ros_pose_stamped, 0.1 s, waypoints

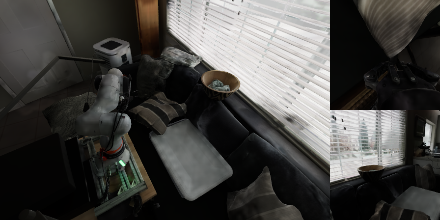R 176 533 93, -8 -43 -90, -51 -76 41, 20. Camera 38 -546 1257, 33 60 -73, 88 -48 0
pose: {position: {x: 0.1761, y: 0.5328, z: 0.0930}, orientation: {x: 0.937, y: -0.267, z: 0.021, w: 0.224}}
gripper: {position: 0.0195}

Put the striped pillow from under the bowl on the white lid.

pose: {position: {x: 0.1760, y: 0.5328, z: 0.0918}, orientation: {x: 0.937, y: -0.268, z: 0.015, w: 0.223}}
gripper: {position: 0.0483}
